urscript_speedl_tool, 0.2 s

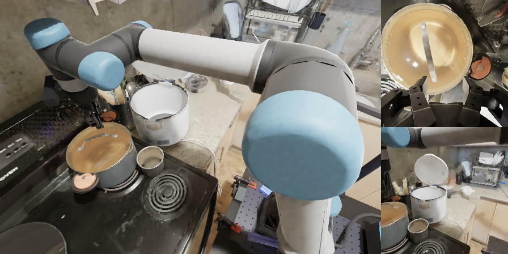R -307 430 422, -6 99 13, -31 -14 94, 55. Camera 885, 0 75 66, 100 0 0

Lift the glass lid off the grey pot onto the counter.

speedl(in_tool([0.052, -0.114, 0.006, 0.40, 0.00, -0.56]), a=5)
rq_move(91)
